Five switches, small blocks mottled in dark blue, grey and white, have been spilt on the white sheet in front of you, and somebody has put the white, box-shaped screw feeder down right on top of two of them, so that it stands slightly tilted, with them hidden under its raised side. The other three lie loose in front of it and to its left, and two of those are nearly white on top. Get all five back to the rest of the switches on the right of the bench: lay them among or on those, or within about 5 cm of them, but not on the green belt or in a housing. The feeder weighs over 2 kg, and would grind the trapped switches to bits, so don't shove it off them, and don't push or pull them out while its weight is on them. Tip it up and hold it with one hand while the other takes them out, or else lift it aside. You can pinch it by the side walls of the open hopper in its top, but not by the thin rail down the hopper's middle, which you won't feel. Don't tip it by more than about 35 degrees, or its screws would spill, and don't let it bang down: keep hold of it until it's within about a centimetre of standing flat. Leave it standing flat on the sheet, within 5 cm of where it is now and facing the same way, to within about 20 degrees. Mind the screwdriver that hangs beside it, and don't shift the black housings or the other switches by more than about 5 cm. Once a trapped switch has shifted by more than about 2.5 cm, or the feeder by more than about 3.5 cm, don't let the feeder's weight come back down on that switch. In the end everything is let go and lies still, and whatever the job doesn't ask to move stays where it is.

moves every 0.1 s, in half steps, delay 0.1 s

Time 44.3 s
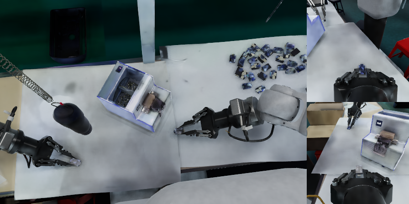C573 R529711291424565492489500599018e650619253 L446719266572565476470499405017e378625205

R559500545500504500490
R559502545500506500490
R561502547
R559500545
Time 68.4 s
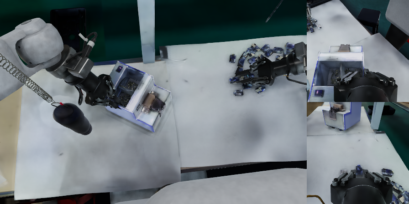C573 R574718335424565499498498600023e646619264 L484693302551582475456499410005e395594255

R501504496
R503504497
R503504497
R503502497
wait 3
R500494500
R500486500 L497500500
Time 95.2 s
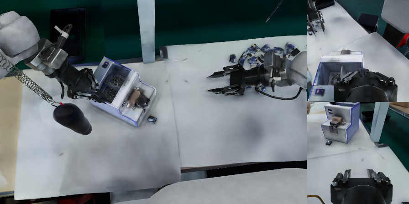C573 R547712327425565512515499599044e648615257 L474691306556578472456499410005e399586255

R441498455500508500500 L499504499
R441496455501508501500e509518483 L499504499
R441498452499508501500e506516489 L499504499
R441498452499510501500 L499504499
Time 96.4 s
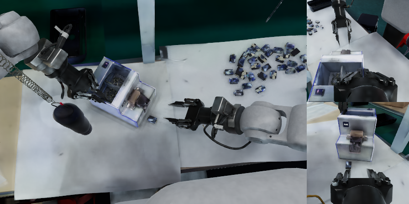C573 R516712305429565527535499594044e645616265 L474691306556578472456499410005e399586255

R483500483 L499504499
R483500489500504500500 L499504499
R480498483 L499504499
R483498483 L499504499
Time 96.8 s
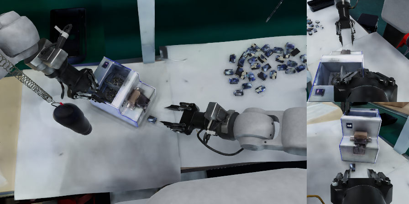C573 R512712302430565529537499593044e643616270 L474691306556578472456499410005e399586255

R487500490499502501500 L499504499
R489500491 L499504499
R487500490 L499504499
R489500491 L499504499
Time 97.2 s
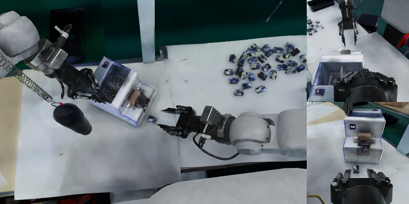C573 R510712300430565530538499592044e641616273 L474691306556578472456499410005e399586255

R490500493500502500500 L499504499
R493500496 L499504499
R494498494 L499504499
L499504499
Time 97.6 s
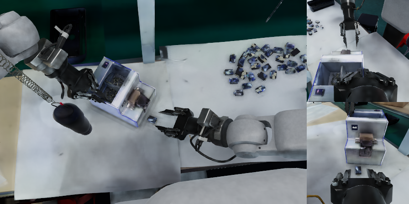C573 R509712299430565530539499592044e639616275 L474691306556578472456499410005e399586255

L499504499
L499504499
L499504499
L499504499
L499504499
R494512503 L499504499
R489520506500498500500 L499504499
R490524504 L499504499
R492518506 L499504499
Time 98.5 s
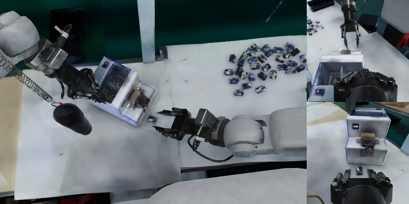C573 R506714300430565529538499592044e637617279 L474691306556578472456499410005e399586255

R493514504500498500500 L499504499
R494512506 L499504499
R497512506 L499504499
R496512504 L499504499
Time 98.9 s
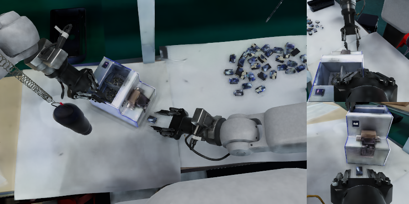C573 R505717300430565529537500593044e635617282 L474691306556578472456499410005e399586255

R496512504 L499504499
R497508503500498500500 L499504499
R499504501500498500460 L499504499
R500502503501500499460 L499504499
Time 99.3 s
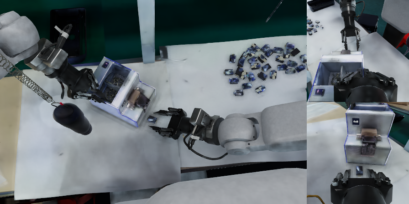C573 R504718300429565528537500593032e633618284 L474691306556578472456499410005e399586255

R500500503501500499468 L499504499
R500502500500500500483 L499504499
R501502499500500500483 L499504499
R500500500500500500483 L499504499
R501500501 L499504499
L499504499
L499504499
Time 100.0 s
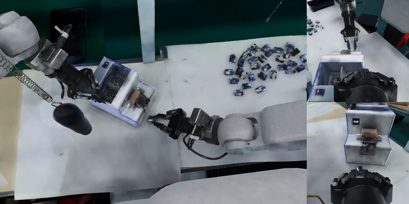C573 R504718301429565528537499593018e633618284 L474691306556578472456499410005e399586255

L499504499
L499504499
L499504499
L499504499
L499504499
L499504499
L499504499
R503494497 L499504499
R507488496 L499504499
R517478494 L499504499
R525470494500496500490 L499504499
R540472500500492500490 L499504499
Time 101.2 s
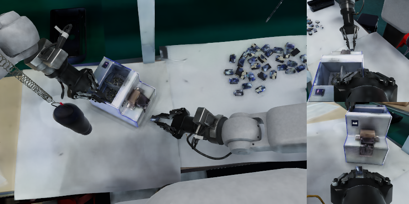C573 R508715300429565527536499593018e638617276 L474691306556578472456499410005e399586255

R549476507501492501490 L499504499
R559488517501490501490 L499504499
R564494521500488500490 L499504499
R569500527501488499490 L499504499
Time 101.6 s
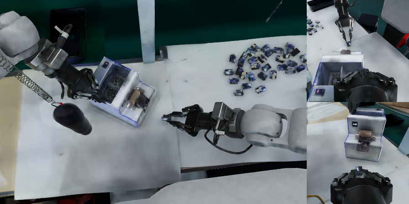C573 R517712300427565521528500596018e647617261 L474691306556578472456499410005e399586255

R566498527503488500490 L499504499
R568500528500488500490 L499504499
R566498527500488500490 L499504499
R568500528503488500490 L499504499
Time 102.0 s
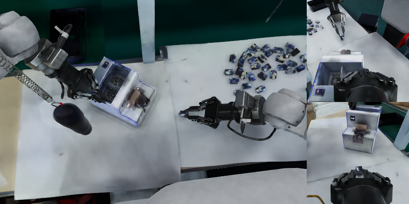C573 R531712304425565513517500599018e652622247 L474691306556578472456499410005e399586255

R566498527503488500490 L499504499
R569498530503488500490 L499504499
R568498528501488501490 L499504499
R569500527500488500490 L499504499
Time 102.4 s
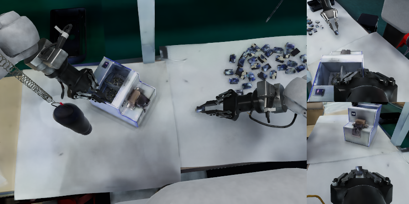C573 R545711308424564505506500600018e653625241 L474691306556578472456499410005e399586255

R569500527501486499490 L499504499
R569498527501486499490 L499504499
R569500527501488499490 L499504499
R569500527501488499490 L499504499
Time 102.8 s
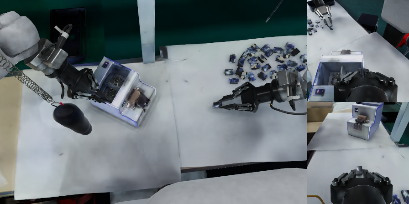C573 R560711312424564496494500600018e653623244 L474691306556578472456499410005e399586255

R569500524501486499490 L499504499
R571502523501486499490 L499504499
R571504523501486499490 L499504499
R569504521499486499490 L499504499
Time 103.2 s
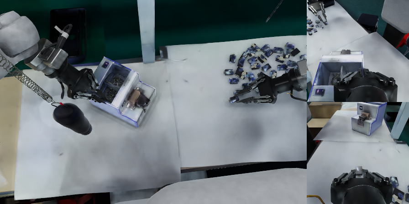C573 R574710316424564488483498598018e651619250 L474691306556578472456499410005e399586255

R565504520499488499490 L499504499
R542506514500494497490e491496523 L499504499
R533512510500496497490 L499504499
R530514507500492500490 L499504499
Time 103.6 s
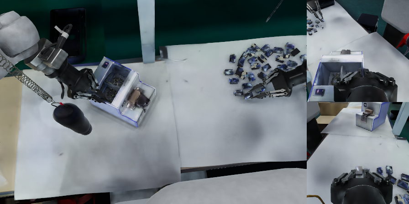C573 R583711319426565483477499597018e649617256 L474691306556578472456499410005e399586255

R530516510500494500490 L499504499
R518518507 L499504499
R508520503 L499504499
R503518500 L499504499
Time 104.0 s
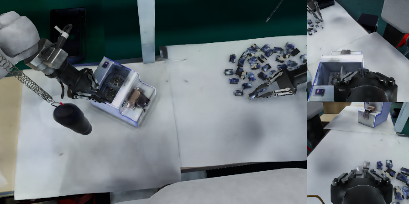C573 R587714320426565481474499596018e647616261 L474691306556578472456499410005e399586255

R503514500 L499504499
R503514500500498500490 L499504499
R501514501 L499504499
R500512500 L499504499
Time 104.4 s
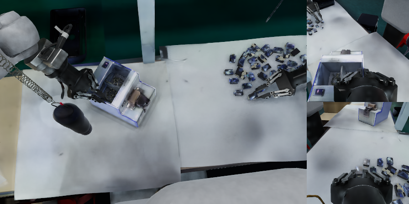C573 R588717320427565480473499596018e646616263 L474691306556578472456499410005e399586255

R501510499 L499504499
R500508500500498500514 L499504499
R499506499500498500514 L499504499
R497502500499500501512e501510499 L499504499
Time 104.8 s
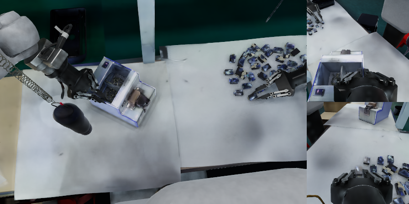C573 R589719320427565480473499596023e646617264 L474691306556578472456499410005e399586255

Re503510497 L499504499
L499504499
L499504499
L499504499
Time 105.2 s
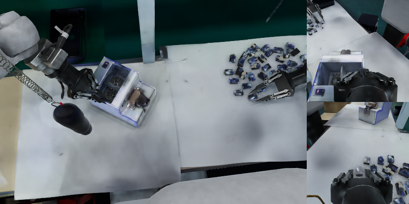C573 R588719320426564480473499596031e646618264 L474691306556578472456499410005e399586255

L499504499
L499504499
L499504499
L499504499
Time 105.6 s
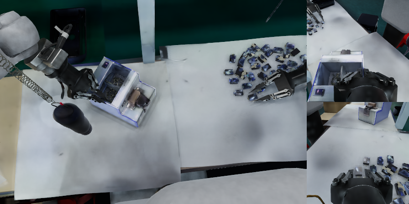C573 R588719320426564480473499596031e646618264 L474691306556578472456499410005e399586255

L499504499
R501494499 L499504499
R501486499 L499504499
R493472501501502499525 L499504499
R486462500501502499525 L499504499
